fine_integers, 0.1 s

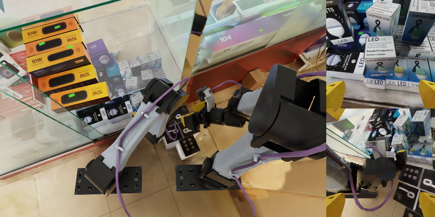R 226 -119 476, 32 77 -55, 61 -61 -51, 85. L 319 64 279, 77 40 -50, 44 -90 -3, 86. Camera 8 -5 1116, 35 -2 -94, -3 -100 1
22614,-11940,47636,-21710,-5867,-7399,8484,31905,6384,27858,-24589,-5500,-14121,8604

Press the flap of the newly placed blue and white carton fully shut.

22601,-11939,47626,-21711,-5888,-7392,8578,32075,6410,28750,-24284,-5695,-14442,8698
